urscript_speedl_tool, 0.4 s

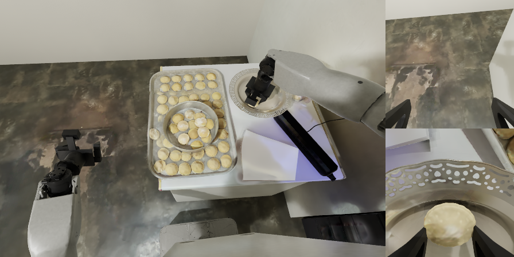R 285 698 504, 1 100 -4, -83 3 55, 48. L -393 669 270, -15 60 79, 99 13 9, 89. Base. Head -6 63. Camera 814, 1 89 46, 100 -1 0

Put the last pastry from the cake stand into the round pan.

speedl(in_tool([0.021, 0.000, -0.031, 0.02, 0.00, 0.02]), a=5) # right
rq_move(126) # right
speedl(in_tool([0.000, 0.000, 0.000, 0.00, 0.00, 0.00]), a=5) # left
rq_move(3) # left
set_base([0.000, 0.000, 0.000])
set_head([0.00, 0.00])
